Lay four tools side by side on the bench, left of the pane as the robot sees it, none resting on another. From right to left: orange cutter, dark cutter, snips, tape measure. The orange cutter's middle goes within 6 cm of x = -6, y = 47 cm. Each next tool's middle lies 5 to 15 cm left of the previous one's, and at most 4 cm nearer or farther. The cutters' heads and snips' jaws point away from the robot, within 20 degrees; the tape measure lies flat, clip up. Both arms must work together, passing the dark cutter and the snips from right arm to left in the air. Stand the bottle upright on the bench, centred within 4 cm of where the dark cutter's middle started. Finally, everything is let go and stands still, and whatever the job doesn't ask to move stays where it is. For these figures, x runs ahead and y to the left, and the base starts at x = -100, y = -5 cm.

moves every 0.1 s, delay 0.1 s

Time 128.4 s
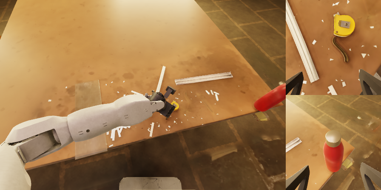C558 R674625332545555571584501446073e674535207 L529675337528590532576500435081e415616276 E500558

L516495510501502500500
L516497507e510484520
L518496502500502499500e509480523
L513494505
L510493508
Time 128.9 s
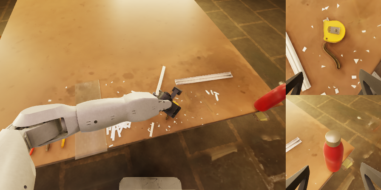C558 R674625332545555571584501446073e674535207 L536676338528591531574500433081e419610285 E500558

L509496505501501499500e505484515
L509499501e505481517
L509495504
L509492508
L506496503
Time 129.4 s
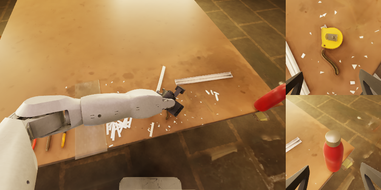C558 R674625332545555571584501446073e674535207 L539675340529590532573501432081e422605290 E500558

L503499500e501494504
Le500494504
L500497502
L501498501
L501498500
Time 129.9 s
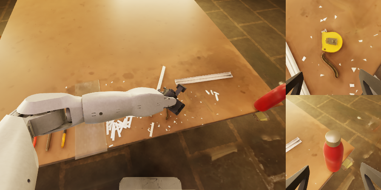C558 R674625332545555571584501446073e674535207 L540674341529590532574500432081e424604292 E500558

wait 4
R505505509 L504509504500502500500
R509512517 L508520508500504500500
R513515522 L509526512500504501500
R507521522 L510526510500504501500
R507520521 L510524511501503500500
R507518522 L510524511501503500500
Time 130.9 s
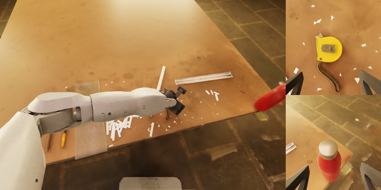C558 R681629340547553570583500445073e675543211 L545685345532590529569499428081e429605293 E500558

R505510515 L506514507e511510496
R504509513 L505513505e511512493
R504510513 L506515505
R506509514 L505521500
R502506509 L503515497
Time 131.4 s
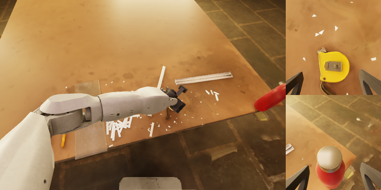C558 R685636347547554570583499445073e674552215 L548692351533589531568500427081e436608293 E500558

R500504509 L504509499
R502502509 L503508502e507508494
R501502510 L502509502e507509493
R502503508 L502510498
R501503508 L502510498
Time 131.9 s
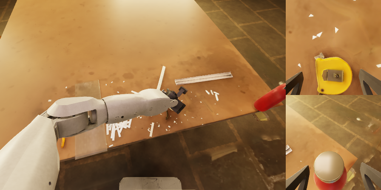C558 R687639350547554570583499444073e674557217 L550696352533589531568500427081e439611292 E500558

R501502508 L502509499
R501502508 L502508500
R500500506 L501506499
R498499504 L501504498e502505495
R498498503 L500502497e501505495
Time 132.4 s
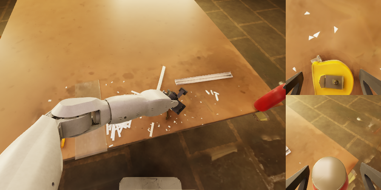C558 R688640352547554570583500444073e673559219 L551699353532590530568500427081e442612292 E500558

R498498503 L499504495
R498498502 L499502497
L499501498
hold
hold
R500499500500500500460 L499500499500500500460
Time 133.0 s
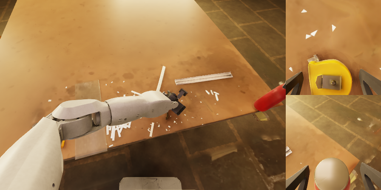C558 R688640352547554570583500445073e673560219 L551700352533590530568500427081e442613291 E500558

R500499500500500500460 L499499499500500500460
R500499500500500500460 L500499500500500500460
R500499500500500500461 L500499500500500500460
R500500500500500500462 L500498500500500500460
R500499499500500500462 L500498500500500500460
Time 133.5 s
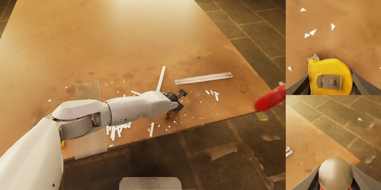C558 R688640353546554570584500445039e673560219 L551701352533590530568500427054e441613290 E500558

R500499500500500500462
R501493500 L497484500
R500486500 L493470499
R501482500 L491463500
R497479502 L481470498
R498475503501499499490 L472474500501498500490
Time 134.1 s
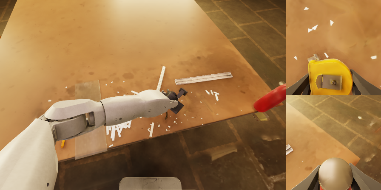C558 R686640352545556569584500445039e673559219 L548693349532590529568499426054e436612290 E500558

R499472505503498499490 L467478499
R496472507504498498490 L464486498500497500490
R493474508504499498490 L463490496e465484496
R489478508504498498490 L463492496500498500490e466483496
R487482508503498499490 L462491499501497500490
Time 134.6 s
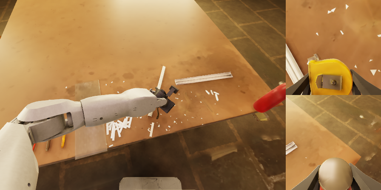C558 R682636351543558570585499448039e674556218 L532687346531591529570499428054e420608287 E500558

R488484507503498499490 L462494497501497500490
R489484508503499499490 L464495496
R487483509504498498490 L463496495501497500490
R485483509504498498490 L462497494501497500490
R485484509504498499490 L464498494
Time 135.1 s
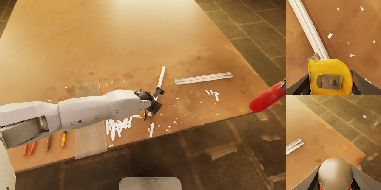C558 R675636352541558571587499451039e674557218 L514685344529591531573500431054e405602282 E500558

R486485509504498499490 L463498495501498500490
R486484509504498499490 L462497495500497499490
R487483508504499499490 L463497494
R486483509504499499490 L462498494501498500490
R485483509504498499490 L462498494501497500490
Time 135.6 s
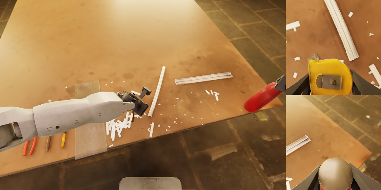C558 R667636352539558572588499453039e673558219 L496683342529590532575500434054e392597274 E500558

R485484510504498499490 L465498493e477492477
R485484509504498499490 L464498493500498500490e477492476
R486484509504498499490 L463500490
R486484508504498499490 L463499491500498500490
R486484508504498499490 L462497494501497500490
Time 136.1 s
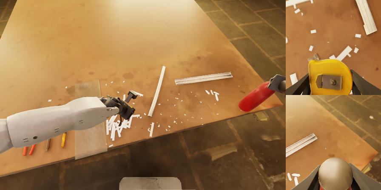C558 R659636353536558573590499456039e673560220 L479685337528591532577499436054e381593264 E500558

R485484509503498499490 L463496495501497500490
R485485509503498499490 L464497494
R485484509504498499490 L464498493500498500490
R485484509504498499490 L463497493500497500490e483489474
R485484508504498499490 L464498493e484490474
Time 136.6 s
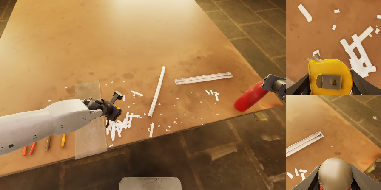C558 R651636353534558574591499459039e673563221 L461683335526590534579500439054e372586254 E500558

R485484509504498500490 L463501489500498500490
R484485509504498500490 L462501489500498500490
R485485509504499499490 L463498492500497500490
R485484508504498499490 L463496495501497500490
R484485508504498499490 L463496495
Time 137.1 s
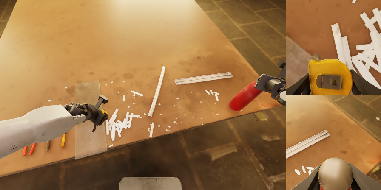C558 R643636354532558575592499461039e672565223 L443684330525591534581500441054e365580244 E500558

R485484508503498499490 L463497495501498500490
R485485508503498499490 L462498494500497500490
R484485508504498500490 L462498493
R484485508504498500490 L462499493501497501490
R484485508504498500490 L461499494501497501490
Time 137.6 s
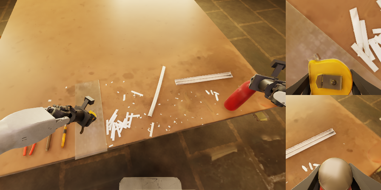C558 R636635355529558576593499465039e671568224 L427682328525590535582499443054e360573235 E500558

R484485508504498499490 L461498493
R485485508504498499490 L462498494500498500490
R484486508503498499490 L461498494501497500490
R484486508503498500490 L461498493501497500490
R484486507504498500490 L462498493
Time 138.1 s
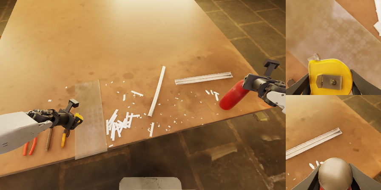C558 R628635356527558577595499467039e670572227 L410683324524590536584499446054e357567228 E500558

R484486507504498499490e496510503 L462498494500497501490
R483487507503498499490e496511504 L462498494
R485490505503499500490 L464498493501498500490
R483492504 L462498493501498500490
R482489505503498500490 L460499492500497500490
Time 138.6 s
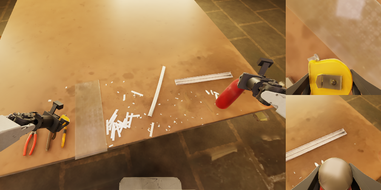C558 R622634356526557578595499469039e668576228 L392682321523590537586499449054e356562222 E500558

R483487507503497500490 L461498493
R484486507504498500490 L462498494501498501490
R484486508504498499490 L462498493501498501490
R484486507504498499490 L463498493500498500490
R484486507503498500490 L462498493500497500490
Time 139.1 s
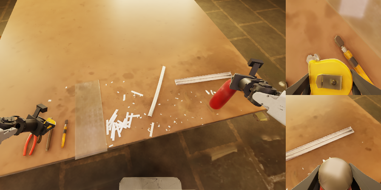C558 R613635357523557579596499473039e666581231 L374683317522590538588499452054e355559218 E500558

R483485507503498500490 L461498493
R484486507504498500490 L464498493501498500490
R483486507504498500490 L463498493
R483487506503499500490 L462498492500498501490
R483486507503499500490 L462498493500497501490
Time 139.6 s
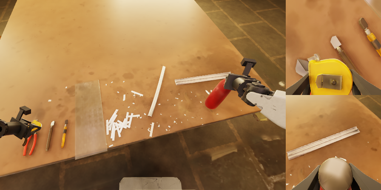C558 R606635357521558579597499476039e664584233 L357683314521590539589499455054e354557216 E500558

R482485507504498500490 L463498493
R483485507504498500490 L463499493501498500490
R484486506504498499490 L463499494
R484488507504498500490 L464502493500498500490
R483489507503498500490 L464504494
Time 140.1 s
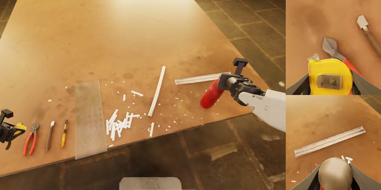C558 R598635358518557580598499479039e661589236 L337682310518590539591500458054e355557216 E500558

R484490506503498500490 L467506495
R489494506504498500490e493511502 L473514496
R494497506504499500490e494510499 L479520497
R498502504 L486522498
R497502503502499500490 L493517500e505520505
